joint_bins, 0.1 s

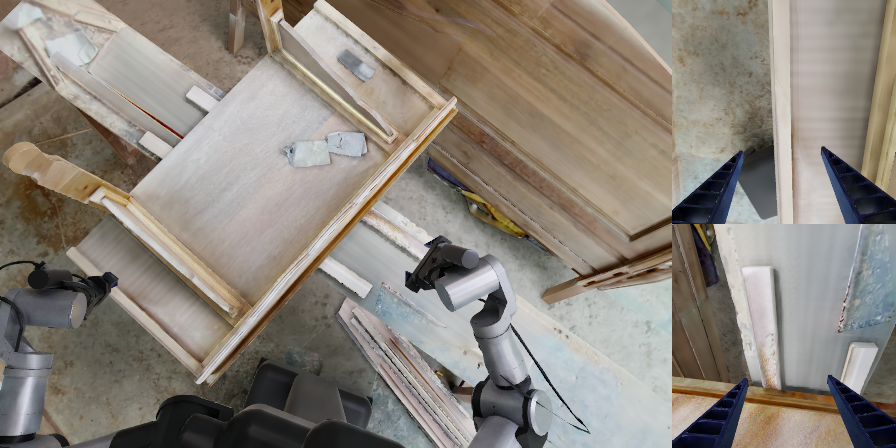R joints -59 -38 32 -90 -58 93 61, 464 -109 141, 18 13 -98, -96 26 -14, 80. L joints 45 60 45 -110 71 82 35, 114 586 118, 6 16 -98, 94 -34 0, 79. Camera 278 97 1220, 18 2 -98, 34 -94 5

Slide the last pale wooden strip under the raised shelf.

done
